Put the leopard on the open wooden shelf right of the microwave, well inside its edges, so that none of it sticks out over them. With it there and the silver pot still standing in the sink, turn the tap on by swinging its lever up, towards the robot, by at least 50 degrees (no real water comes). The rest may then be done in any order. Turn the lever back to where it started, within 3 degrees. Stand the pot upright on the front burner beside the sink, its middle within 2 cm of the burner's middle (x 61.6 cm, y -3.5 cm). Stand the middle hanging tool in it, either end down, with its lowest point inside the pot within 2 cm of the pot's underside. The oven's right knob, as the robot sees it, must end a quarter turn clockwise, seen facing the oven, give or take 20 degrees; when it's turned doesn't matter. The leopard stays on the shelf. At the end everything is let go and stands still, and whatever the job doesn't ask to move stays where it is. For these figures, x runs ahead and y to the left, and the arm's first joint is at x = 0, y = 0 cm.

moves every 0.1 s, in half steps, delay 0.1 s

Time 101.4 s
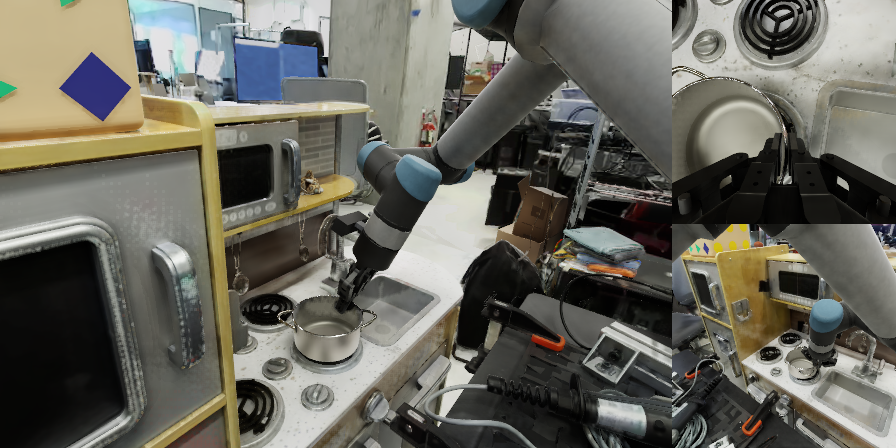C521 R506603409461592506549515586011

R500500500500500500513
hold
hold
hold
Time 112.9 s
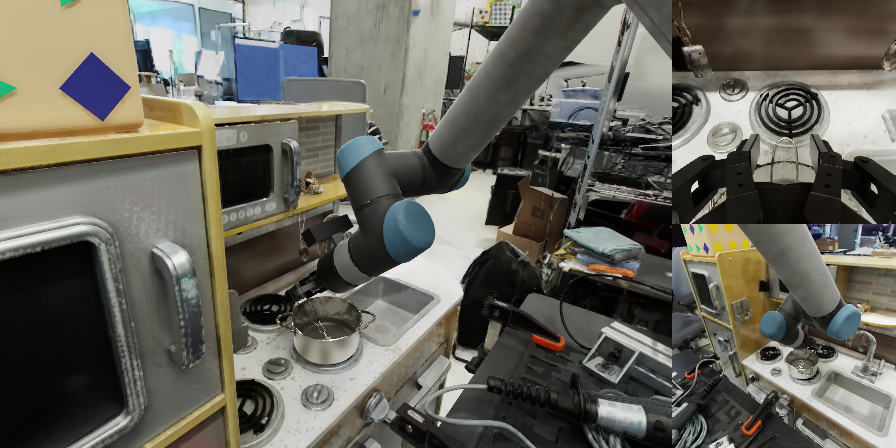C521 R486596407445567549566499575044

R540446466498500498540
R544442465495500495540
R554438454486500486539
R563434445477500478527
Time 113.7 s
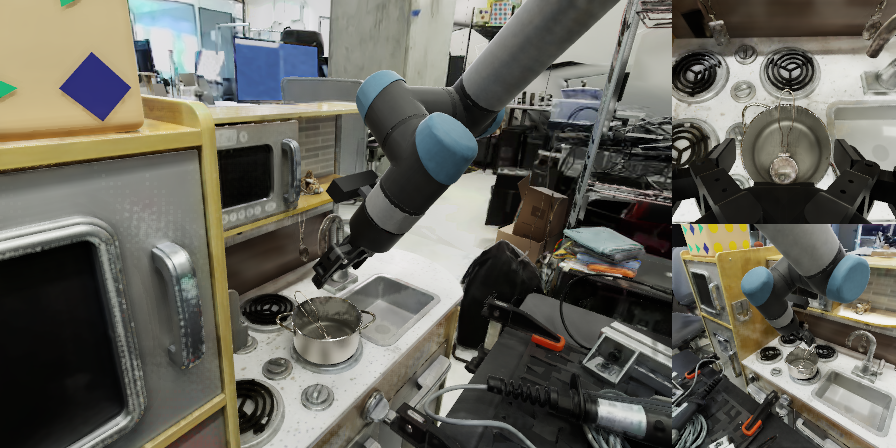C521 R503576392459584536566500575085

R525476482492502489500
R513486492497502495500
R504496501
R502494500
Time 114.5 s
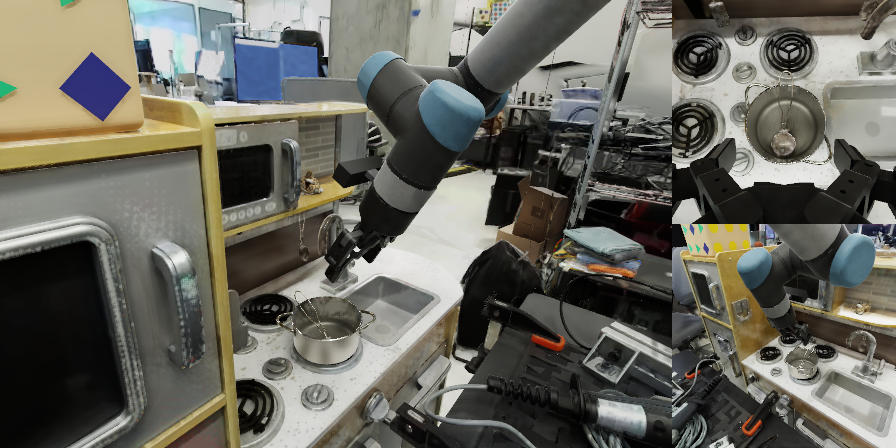C521 R507572388465588531566500575085

hold
hold
hold
hold
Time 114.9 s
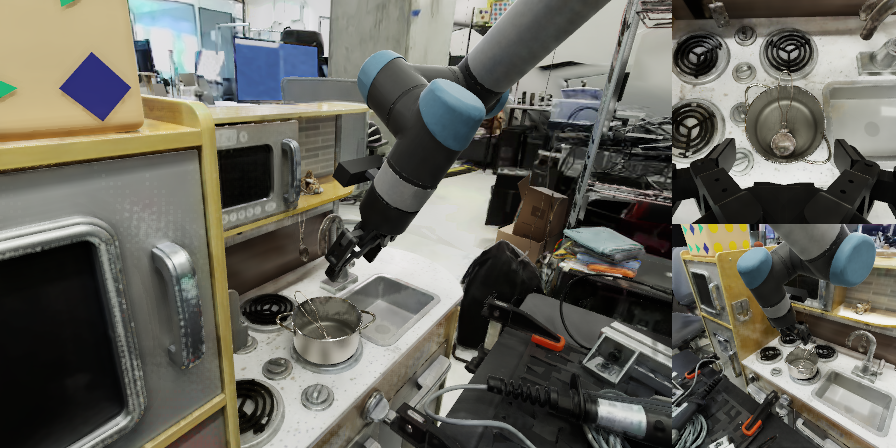C521 R507572388465588532566500575085

hold
hold
hold
hold
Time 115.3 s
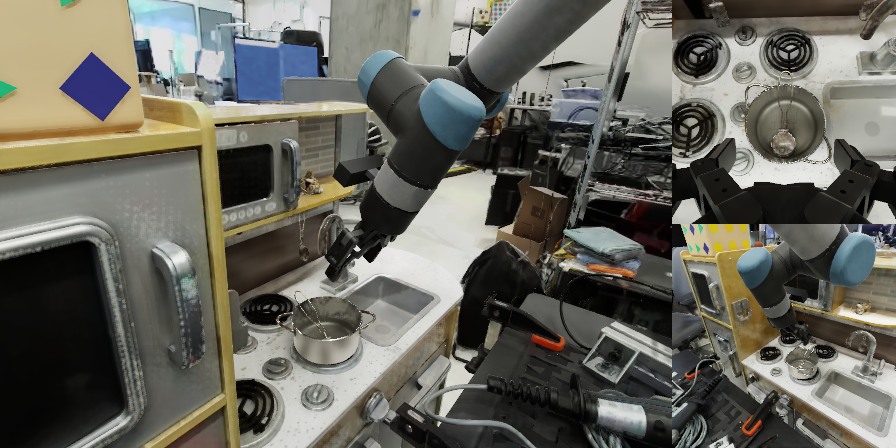C521 R507572388465588531566500575085

hold
hold
hold
hold
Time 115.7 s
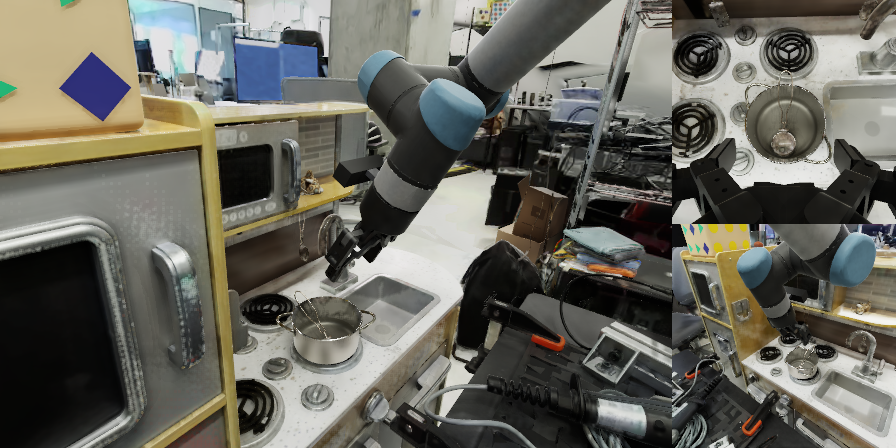C521 R508572388465588531566500575085

done
